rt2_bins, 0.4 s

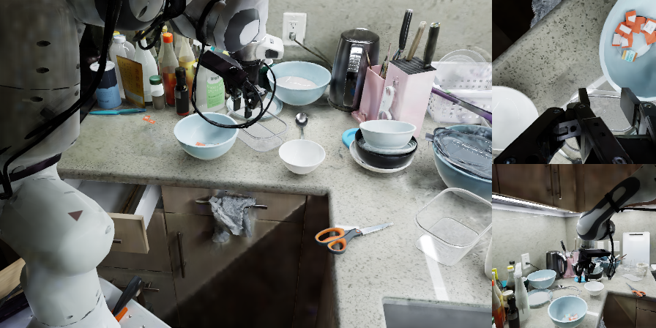R 621 91 174, 5 11 -99, 14 98 12, 34. Camera -208 -515 766, 65 47 -60, 58 -81 0

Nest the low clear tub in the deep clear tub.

0 156 104 128 131 128 116 153
